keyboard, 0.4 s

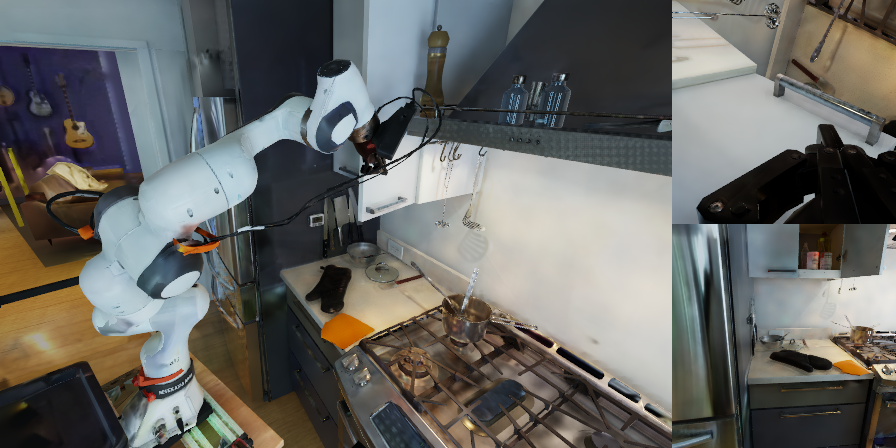R 132 199 886, 40 72 56, -47 69 -55, 0. Camera 867, 0 38 93, 100 0 0

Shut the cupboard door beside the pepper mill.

> d4 w4
